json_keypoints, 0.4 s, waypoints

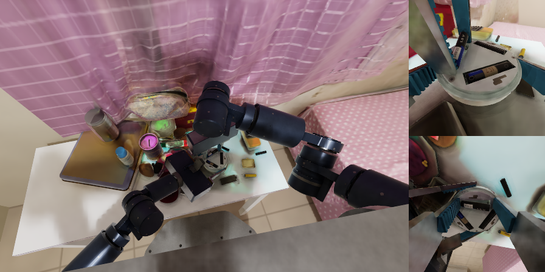R 444 -90 65, 0 0 -100, 33 -94 0, 51. L 419 -92 40, 43 -82 -38, -89 -47 1, 91. Base. Head -10 60. Camera 151 -13 701, 49 -8 -87, -17 -99 0
{"right": {"points": [444.6, -89.7, 184.6, 432.7, -56.6, 64.4, 456.0, -123.9, 64.7]}, "left": {"points": [368.2, 6.5, 85.6, 370.2, -117.8, 40.5, 468.7, -66.0, 39.4]}, "base": [0.0, 0.0, 0.000], "head": [-0.174, 1.048]}

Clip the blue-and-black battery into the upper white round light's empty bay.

{"right": {"points": [443.6, -90.1, 190.5, 430.9, -54.5, 70.2, 456.5, -127.6, 70.8]}, "left": {"points": [368.4, 6.4, 86.2, 377.6, -114.3, 41.2, 462.1, -70.0, 40.7]}, "base": [0.0, 0.0, -0.001], "head": [-0.172, 1.046]}
